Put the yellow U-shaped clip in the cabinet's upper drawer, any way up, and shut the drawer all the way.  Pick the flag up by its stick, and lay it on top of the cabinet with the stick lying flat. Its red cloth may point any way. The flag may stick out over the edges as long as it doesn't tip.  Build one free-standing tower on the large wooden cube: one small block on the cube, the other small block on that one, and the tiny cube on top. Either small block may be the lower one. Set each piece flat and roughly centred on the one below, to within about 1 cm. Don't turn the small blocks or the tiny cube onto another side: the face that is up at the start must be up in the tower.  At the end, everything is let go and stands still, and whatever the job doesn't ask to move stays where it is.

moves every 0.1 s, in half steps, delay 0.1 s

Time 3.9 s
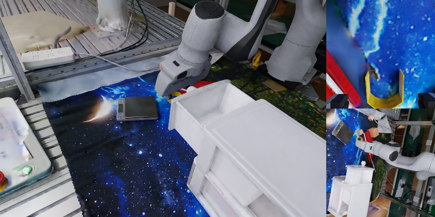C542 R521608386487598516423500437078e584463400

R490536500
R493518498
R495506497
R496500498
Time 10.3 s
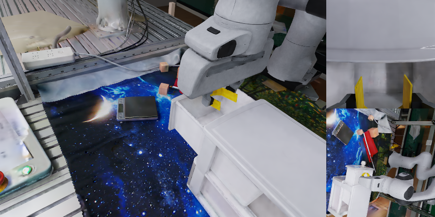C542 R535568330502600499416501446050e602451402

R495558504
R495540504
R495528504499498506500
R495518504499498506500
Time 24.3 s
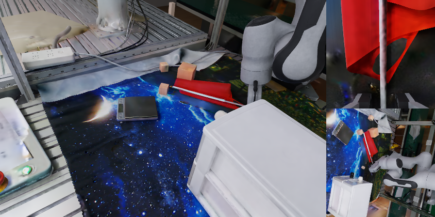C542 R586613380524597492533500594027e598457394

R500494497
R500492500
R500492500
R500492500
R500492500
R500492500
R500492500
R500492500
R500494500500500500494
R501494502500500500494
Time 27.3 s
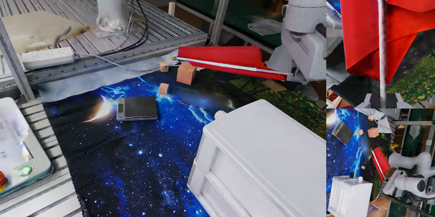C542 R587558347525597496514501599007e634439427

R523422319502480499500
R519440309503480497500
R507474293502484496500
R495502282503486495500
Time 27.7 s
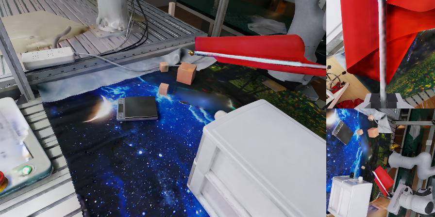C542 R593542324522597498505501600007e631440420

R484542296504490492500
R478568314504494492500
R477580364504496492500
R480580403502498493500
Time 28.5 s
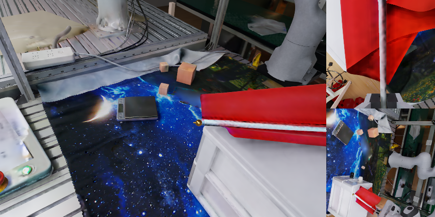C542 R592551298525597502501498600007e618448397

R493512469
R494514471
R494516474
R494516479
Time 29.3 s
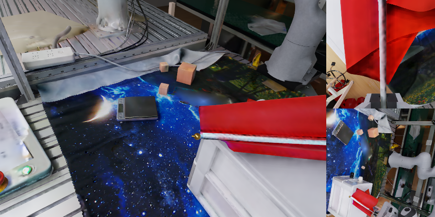C542 R591554293526597500501499600007e616450394

R499494506
R502494506
R504494507
R504494507
R501494507
R501494507
R501494507
R501496507
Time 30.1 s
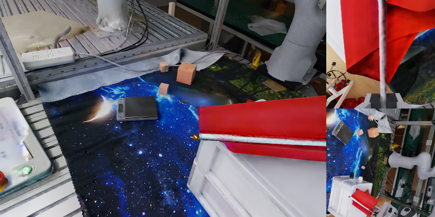C542 R591553293526597500501500600007e616450394

R502498509
R502500509
R502502509
R501502507
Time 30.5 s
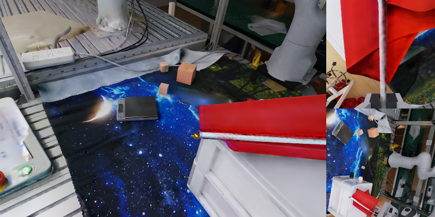C542 R591553293525597500501500600007e616450394

R501500504
hold
hold
hold
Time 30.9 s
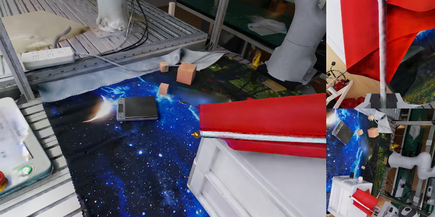C542 R591553294525597500501500600007e616449394

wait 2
R499510498
R499520498
R499534498
R499548496
R498550491
R497552487
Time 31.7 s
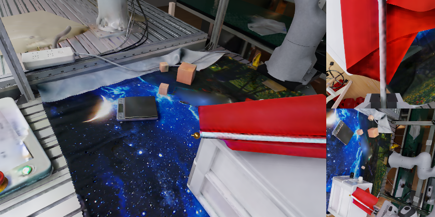C542 R592556296526597501500499600007e616450394

R495548484
R495542481
R495534481
R495526481
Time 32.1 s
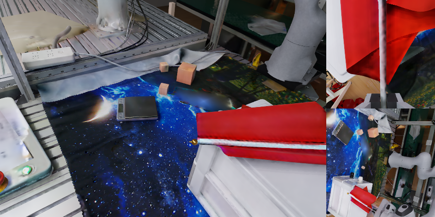C542 R591560296526597501500498600007e615450393

R495520481
R496518483
R496518483
R497516484
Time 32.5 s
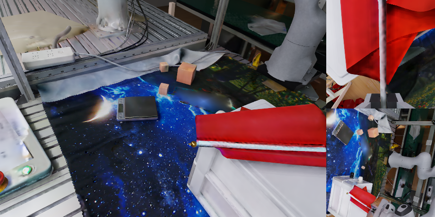C542 R591561295525597501501499600007e615451392

R499514486
R500506487
R501500489
R501498492
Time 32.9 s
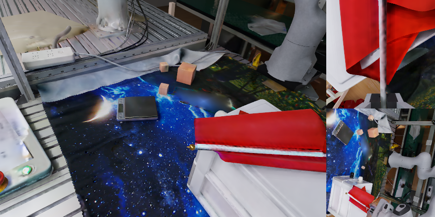C542 R591563294525597500501500600007e614452391

R502498496
hold
hold
hold
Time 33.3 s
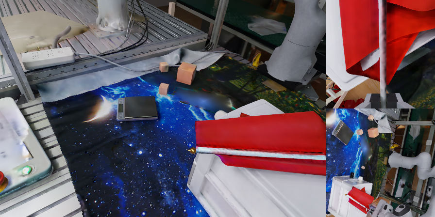C542 R591563293525597500500500600007e614452390

hold
R500498503500500500524
R500498503502500499524
R500498503502500499518
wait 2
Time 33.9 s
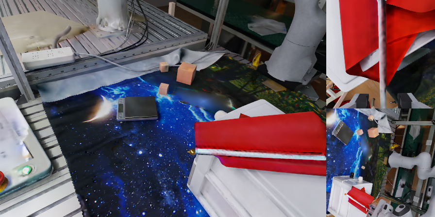C542 R591563294525597500501500600028e614452390

hold
hold
hold
hold
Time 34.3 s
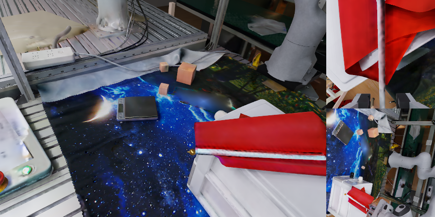C542 R591562294526597500500499600029e614452390

R497486500
R493472501
R479442509
R467416519
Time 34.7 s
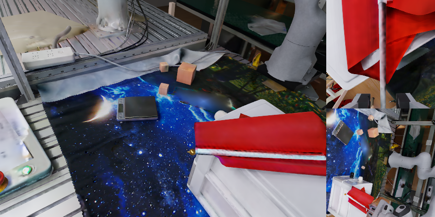C542 R590560293526596501500499600029e614451392

R442410558498502504500
R421412593498504507500
R403440634498506510525
R395468666499506511525
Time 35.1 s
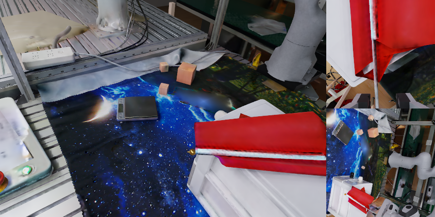C542 R579548300525597500503499600041e615448398

R396498683500508513513
R400516687501508514500
R403530682501508517500
R404540674500508518500
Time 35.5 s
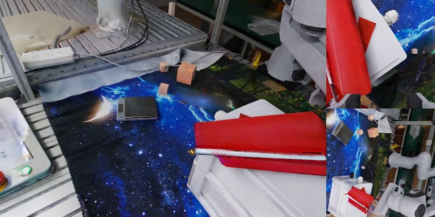C542 R560549325521598500508499600052e616444408

R405550668499508521500
R405554665499508521500
R407560661501508520500
R407562658502508519500
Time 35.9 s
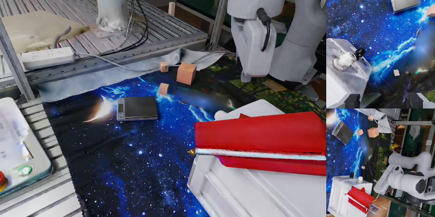C542 R543557348514599499514499599052e615443413

R406564654501506517500
R404568651501506517500
R400578646503506516500
R399586645504506515500
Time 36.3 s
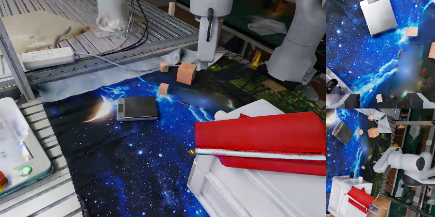C542 R528565372506600498519500598052e609444415

R404602638504504512500
R406614631504504512500
R422626600504502507500
R436634573
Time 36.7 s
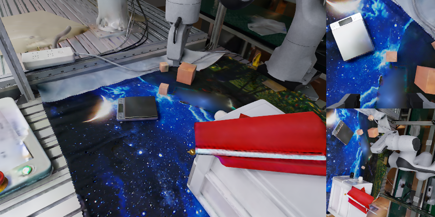C542 R515579393501600501522499598052e598449414

R457616535
R472594510
R484558493
R490528488495500504500
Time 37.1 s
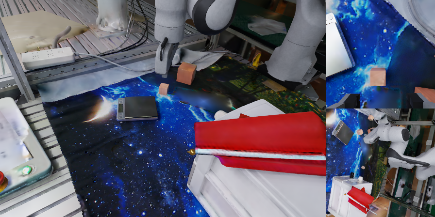C542 R510595399502600503522497597052e587457411

R492508491494500505500
R495498494494500505500
R497498497495500504500
R499500498495500504500
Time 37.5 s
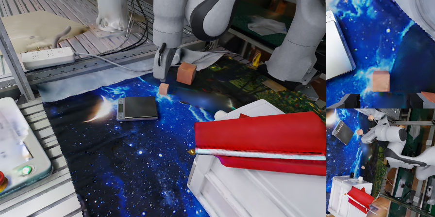C542 R509595398501600502522497598052e585458410

hold
hold
R506502501
R507502499
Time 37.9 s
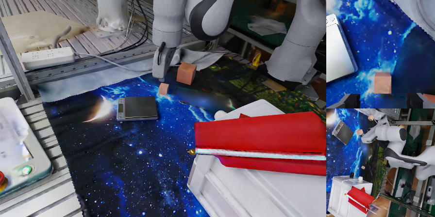C542 R508595398500600501522499598052e585458410

R507502499
R506500501
R503498500
R503498500
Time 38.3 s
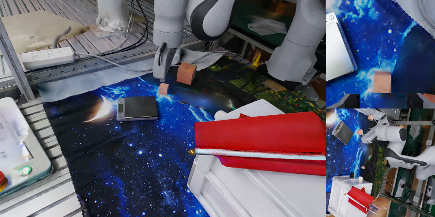C542 R509596398500600501522500598052e585459411

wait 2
R502512499
R502526499500504500500
R502554499
R499580498500506500500
R497588500
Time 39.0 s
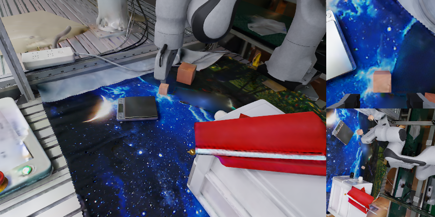C542 R510599398499600500524500597052e583460410

R493586501
R487568500
R480550498
R479532496
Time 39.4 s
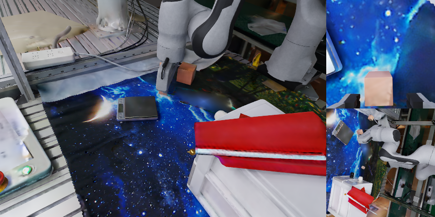C542 R512608398500600501525499597052e578465408

R478520495
R481514495
R481512495
R483512495
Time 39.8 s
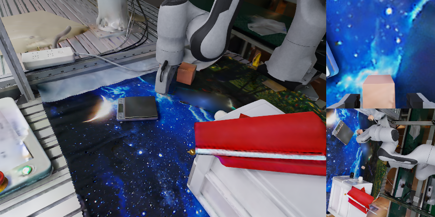C542 R511610398499600501525499597052e577467408

R485514497
R487514497
R490512498
R494508499
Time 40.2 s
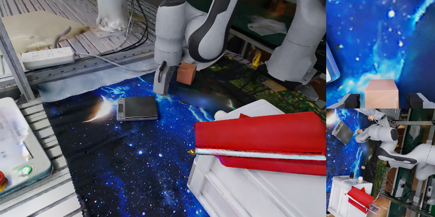C542 R510611398499600500525500597052e576468408

hold
hold
R503496500
R504494499
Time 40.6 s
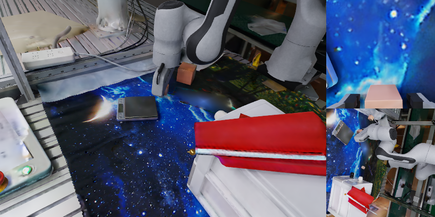C542 R509612398500600500525500597052e575469408

R504494499
R504494499
R503494500
R503494500
R503494500
R503494500
R503494500500500500494
R503494500500500500494
R503494500500500500489
R503496500500500500489
R503498500500500500489
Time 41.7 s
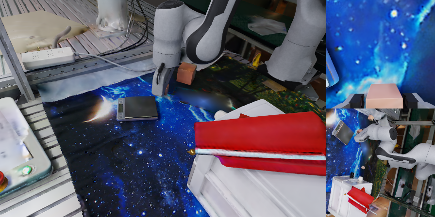C542 R509612398500600500525500597030e575469408

R504498502500500500489
R504500502500500500494
R504500502500500500489
R504500502500500500494
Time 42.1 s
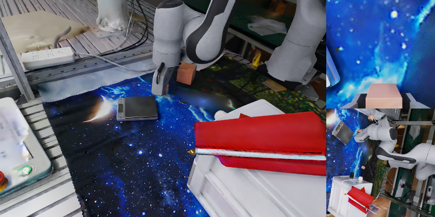C542 R509612398500600500525500597029e575469408

R503500500500500500494
R501484502500498500494
R500468500500498500504
R501426502500502500500
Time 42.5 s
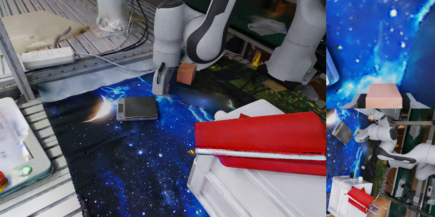C542 R509611398500600500525500597030e576467408

R504388505500506500500
R514358517503508500500
R526340525503512500500
R548370543504514502500
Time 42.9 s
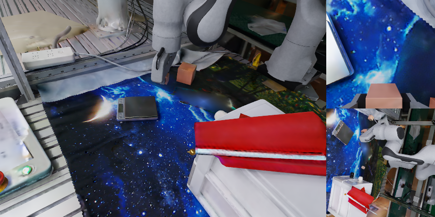C542 R509594399501600499527501596030e585458412

R566404559504514502500
R594444586506514501500
R611470608506516501500
R605492603506514501500
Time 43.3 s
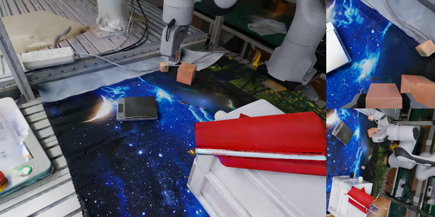C542 R520582410501600498532501595030e599448419

R586504590505512503500
R555518558504506505500
R526530535505502506500
R504524517505500506500
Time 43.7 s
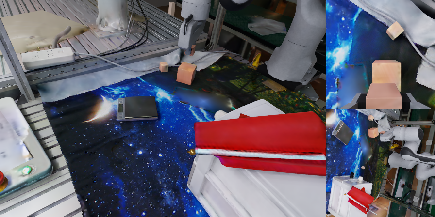C542 R533583420502600499538501593030e606444424

R492516509504500505500
R484512505
R481510505
R481510505
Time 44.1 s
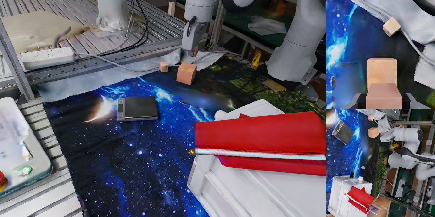C542 R534584421502600499538501593030e606444424

R481510505
R484512505
R487512506
R488510504
